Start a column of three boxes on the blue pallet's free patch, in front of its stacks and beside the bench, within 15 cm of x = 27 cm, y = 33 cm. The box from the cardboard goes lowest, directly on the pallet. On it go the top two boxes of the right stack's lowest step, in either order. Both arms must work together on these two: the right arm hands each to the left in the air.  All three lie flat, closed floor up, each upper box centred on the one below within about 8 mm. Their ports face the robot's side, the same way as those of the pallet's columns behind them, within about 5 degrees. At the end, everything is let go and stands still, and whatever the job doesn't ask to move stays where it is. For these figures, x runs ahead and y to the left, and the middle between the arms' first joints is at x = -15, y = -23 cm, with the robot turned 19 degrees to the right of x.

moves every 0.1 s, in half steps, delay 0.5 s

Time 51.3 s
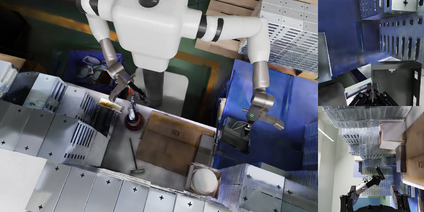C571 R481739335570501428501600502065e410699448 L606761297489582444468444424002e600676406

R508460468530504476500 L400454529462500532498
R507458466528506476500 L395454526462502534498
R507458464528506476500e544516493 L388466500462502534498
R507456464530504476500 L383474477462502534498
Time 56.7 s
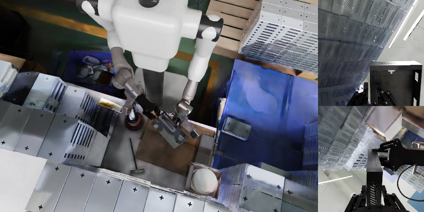C571 R496720307567515427553559561028e434711433 L508732285466447422553421531015e553714396

L504506507500500500505
L505512515500500500505
L510520527
L515526536e524494507
R500502500493498506490 L518526549508498490526e536482536
R498502500484498513490e471502498 L516522560512496481526
R497508505470496524490e454502497 L518510570518494476516
R499512506459492531490 L519502572523492471500
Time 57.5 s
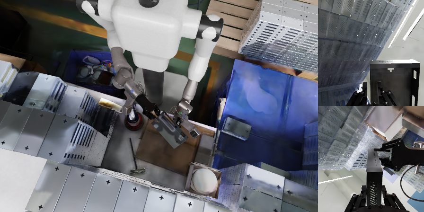C571 R496719307567515427553559561028e434711433 L509733288467446422553421532019e554713398

R499516506460492533490 L515482564523490471511
R497516505460494535490 L507468556521490471511
R497514507460494533490 L503452546521490471506e536412576
R497514507460492533490 L503448542523490471500e538406566
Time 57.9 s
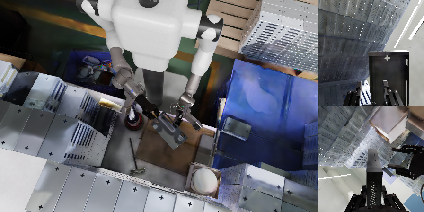C571 R495719306566512426546571552028e430712433 L512738298463457417542413526044e559707408

R499514506460492533490 L494446542519492474500
R497514505459494531490 L495450538518492476500
R497512505474496522490 L499466525513494485500
R498512502486498513490 L499478516509496492500e522462510
